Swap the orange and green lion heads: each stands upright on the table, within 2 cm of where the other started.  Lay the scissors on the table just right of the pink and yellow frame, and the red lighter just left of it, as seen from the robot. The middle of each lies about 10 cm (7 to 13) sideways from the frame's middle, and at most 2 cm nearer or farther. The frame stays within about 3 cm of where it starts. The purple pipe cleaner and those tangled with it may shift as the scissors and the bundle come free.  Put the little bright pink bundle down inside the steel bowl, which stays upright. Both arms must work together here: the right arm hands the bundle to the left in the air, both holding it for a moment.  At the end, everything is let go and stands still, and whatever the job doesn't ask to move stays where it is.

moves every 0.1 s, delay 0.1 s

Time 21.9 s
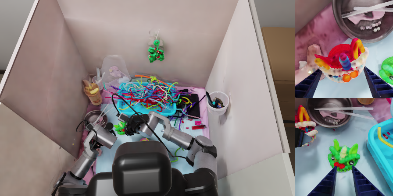C564 R469814356446580525540498592032e559748304 L432820337475594523568500573087e413763269

R621528491492477457500e521460526
R634508494489479457500e522456524
R621491496488484464500e519460518
R578487497491491478500e511474510
R532494498496497491500e504489504
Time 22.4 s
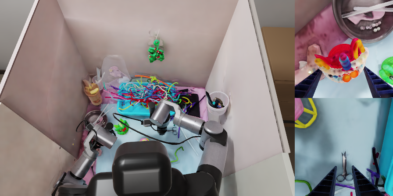C564 R526820354504600502503498600032e568731314 L432820337475594523568500573087e413763269

R506500498
R501502498
R501502498
R501502498
R501501498
hold
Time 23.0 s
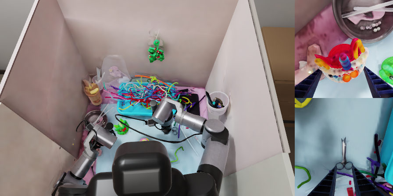C564 R530819354508600500502500600032e569728315 L432820337475594523568500573087e413763269

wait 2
L507499501e501499505
L524498503500500499500e503495516
L539497504e505491528
L541496503e506487533
L531497501e506487530
